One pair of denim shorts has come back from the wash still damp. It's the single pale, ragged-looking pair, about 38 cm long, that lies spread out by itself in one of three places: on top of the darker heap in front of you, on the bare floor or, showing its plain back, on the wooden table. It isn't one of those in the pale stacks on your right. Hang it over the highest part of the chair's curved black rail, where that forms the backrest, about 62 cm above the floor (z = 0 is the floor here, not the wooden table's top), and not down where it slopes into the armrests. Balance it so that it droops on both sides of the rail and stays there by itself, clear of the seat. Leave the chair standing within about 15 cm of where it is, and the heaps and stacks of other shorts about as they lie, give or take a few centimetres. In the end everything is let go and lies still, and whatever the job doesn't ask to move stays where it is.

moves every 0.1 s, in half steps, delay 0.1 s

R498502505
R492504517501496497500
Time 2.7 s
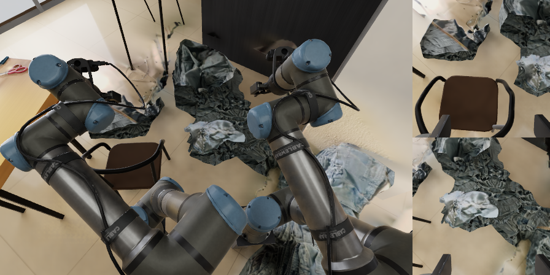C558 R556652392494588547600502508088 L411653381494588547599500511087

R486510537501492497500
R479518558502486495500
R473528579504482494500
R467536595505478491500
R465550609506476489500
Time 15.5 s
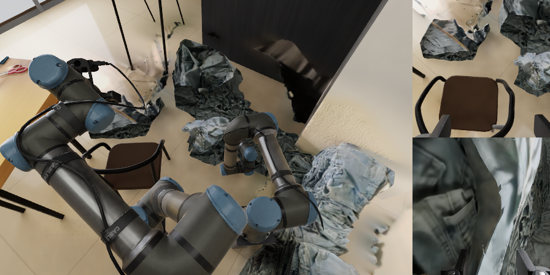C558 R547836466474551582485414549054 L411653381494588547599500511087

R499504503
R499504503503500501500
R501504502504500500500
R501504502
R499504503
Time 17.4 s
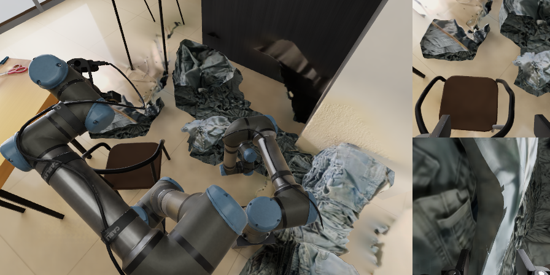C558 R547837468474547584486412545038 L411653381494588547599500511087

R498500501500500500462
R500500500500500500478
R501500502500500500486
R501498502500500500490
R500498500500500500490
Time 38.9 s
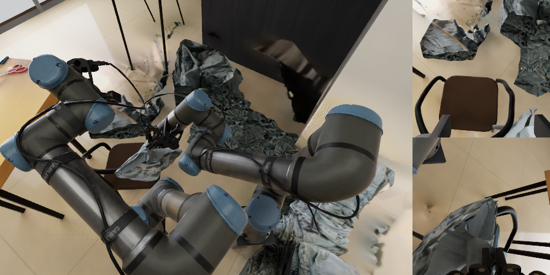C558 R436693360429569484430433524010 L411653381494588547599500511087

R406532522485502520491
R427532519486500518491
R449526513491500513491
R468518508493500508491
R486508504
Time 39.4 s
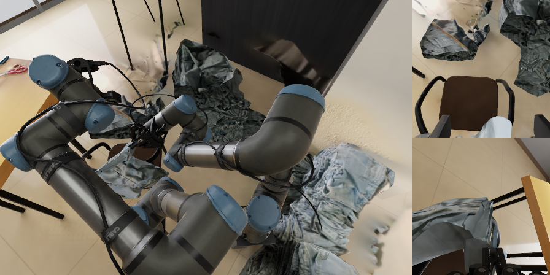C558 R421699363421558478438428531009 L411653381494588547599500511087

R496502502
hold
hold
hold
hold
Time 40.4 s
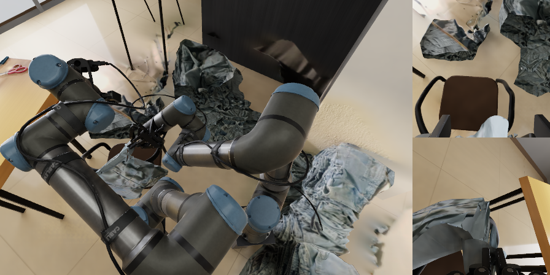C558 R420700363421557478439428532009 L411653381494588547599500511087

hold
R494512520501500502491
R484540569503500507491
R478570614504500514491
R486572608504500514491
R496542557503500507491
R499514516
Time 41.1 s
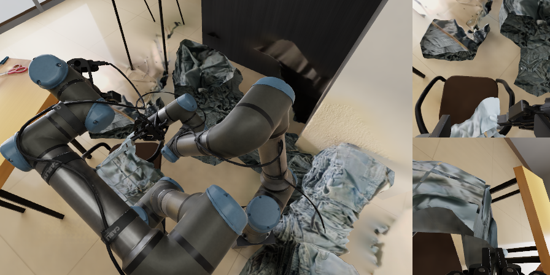C558 R418710380417552479444423531010 L411653381494588547599500511087

hold
hold
hold
hold
hold
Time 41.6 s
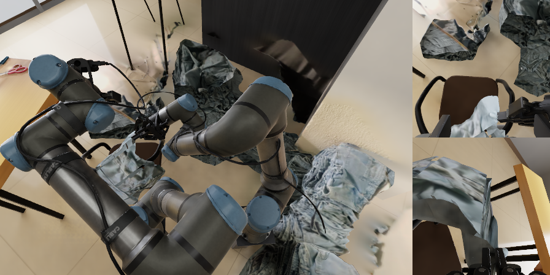C558 R417711381417551480445422530010 L411653381494588547599500511087

hold
hold
hold
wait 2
R477478480497500499491
R430426435491500500491
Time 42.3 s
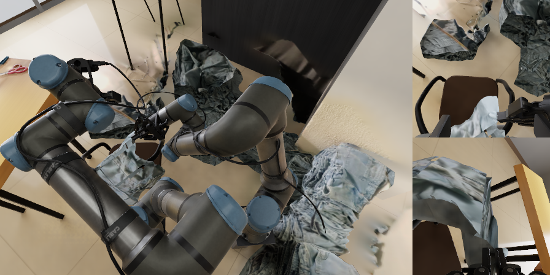C558 R417710381417552480445422530010 L411653381494588547599500511087

R393378389485500500491
R406380394487500501491
R452434439494500501491
R488480484
hold
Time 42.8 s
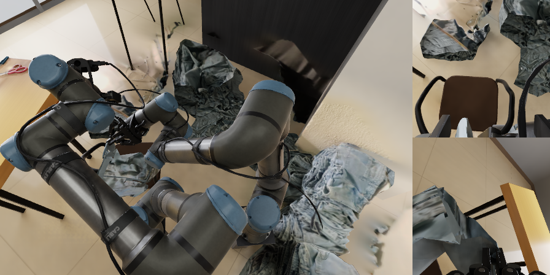C558 R401692364417550476444425535009 L411653381494588547599500511087

hold
hold
hold
hold
hold
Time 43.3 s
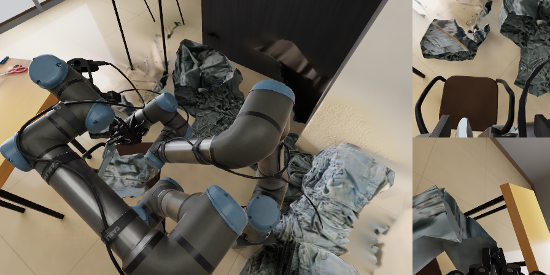C558 R401692364417550476445425535009 L411653381494588547599500511087

hold
R470496512498504505491
R404490531493516514491
R345488546488524526491
R358494535487524524491
R424500518493512512491
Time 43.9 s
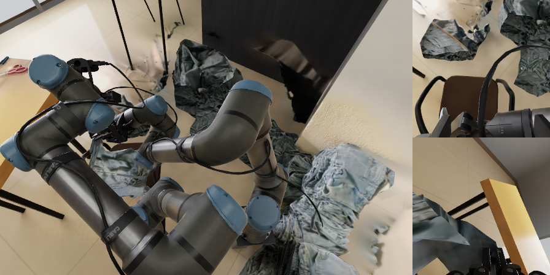C558 R380690370409538483459421546009 L411653381494588547599500511087

R479502503
hold
hold
hold
hold
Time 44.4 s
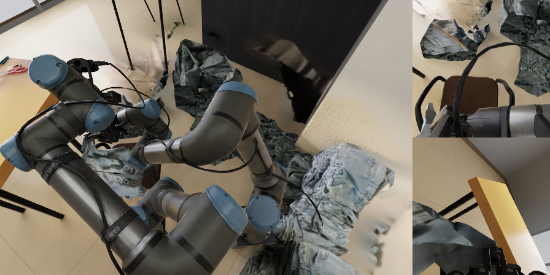C558 R377690370408537484460421547009 L411653381494588547599500511087

R520528537498506501491
R561582597494516501491
R583606620491522500491
R556574578495514498491
R518526525
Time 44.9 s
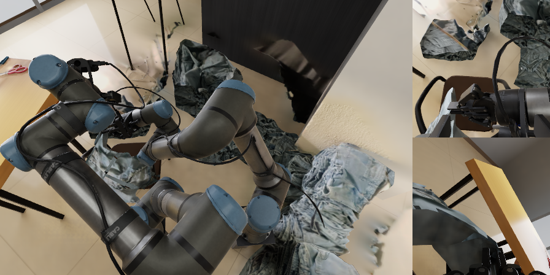C558 R388703386407536492466423554009 L411653381494588547599500511087

R501506502
R500504500
R500504500
hold
hold
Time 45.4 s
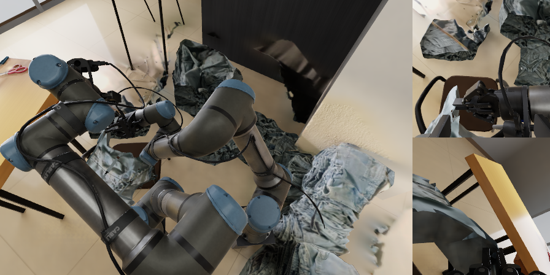C558 R388704386407536492466423553009 L411653381494588547599500511087

hold
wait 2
R512524507498502501491
R541582527495504498491
R584650547490508498491
R617686552487510495491
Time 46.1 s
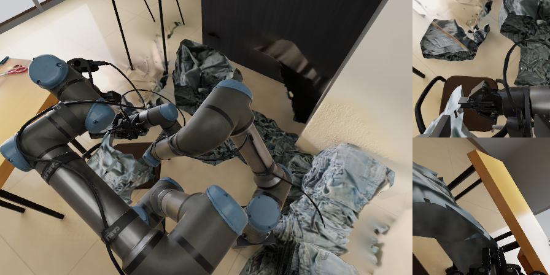C558 R392713389407536493466424555009 L411653381494588547599500511087

R622674538488512497491
R592620521490508498491
R544556508
R512512501
hold
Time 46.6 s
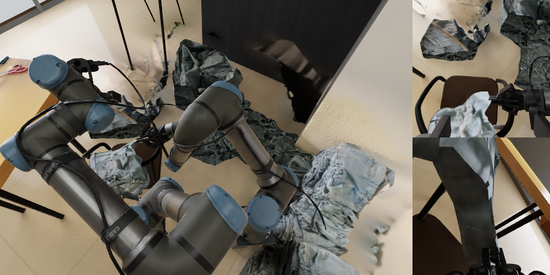C558 R411741396408538496468429563009 L411653381494588547599500511087

hold
hold
hold
hold
R500498500500500500540
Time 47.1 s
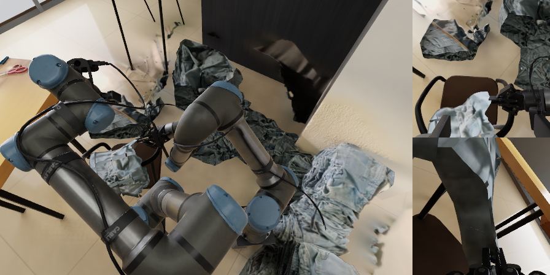C558 R412741396408538496468429563009 L411653381494588547599500511087

R500498500500500500540
R500498500500500500540
R500500500500500500532
R500500500500500500520
R500500500500500500508
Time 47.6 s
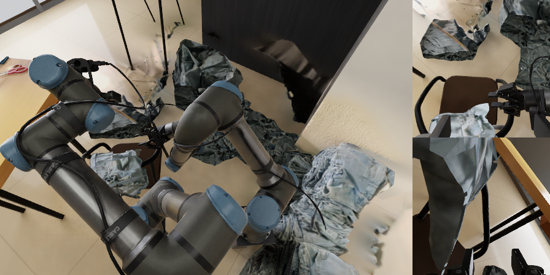C558 R412741396407538496468429563049 L411653381494588547599500511087

hold
hold
hold
hold
hold
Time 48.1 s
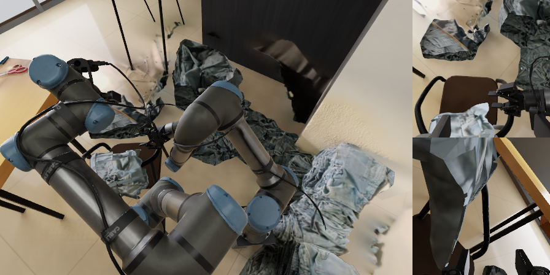C558 R412741396407538496468429563053 L411653381494588547599500511087

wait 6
R509466509
R534392526
R562326537
R565336530
R537412514
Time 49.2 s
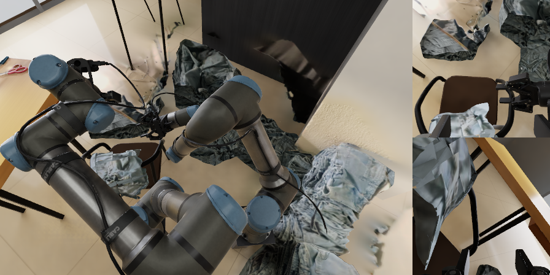C558 R418721400408538496468429563053 L411653381494588547599500511087

R511478504
hold
hold
hold
hold
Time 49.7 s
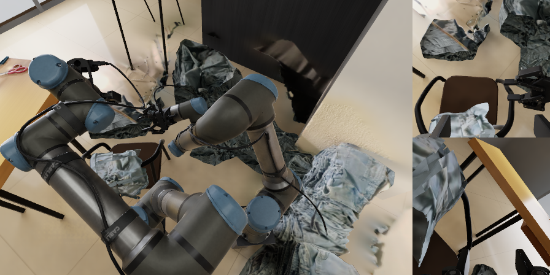C558 R421714401407538496468429563053 L411653381494588547599500511087

hold
hold
hold
hold
hold
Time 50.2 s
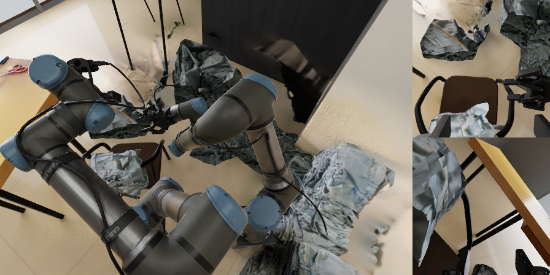C558 R421714401407538496468429563053 L411653381494588547599500511087

hold
hold
hold
hold
hold
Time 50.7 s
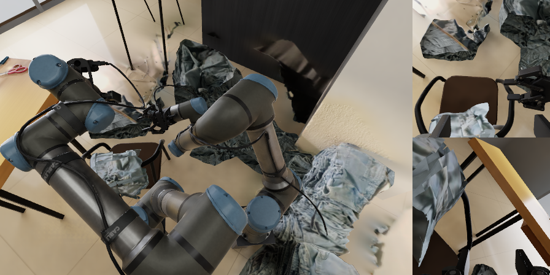C558 R421714401407538496468429563053 L411653381494588547599500511087

done
